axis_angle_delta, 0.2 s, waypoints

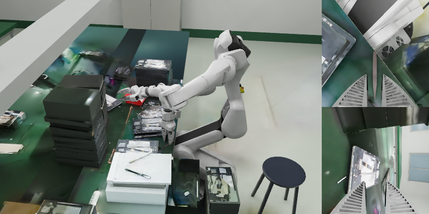R 685 -193 110, 88 -28 -38, 36 -12 93, 42. L 299 164 31, -1 1 -100, -80 60 1, 31. Camera 131 1625 1294, 12 -82 -56, -99 -14 0

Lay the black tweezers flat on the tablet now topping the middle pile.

right position: 0.0 0.0 0.0; gripper: 4.4
left position: -0.1 0.0 -0.6; rotation: 0.12 -0.14 -0.98 0.2; gripper: 3.0
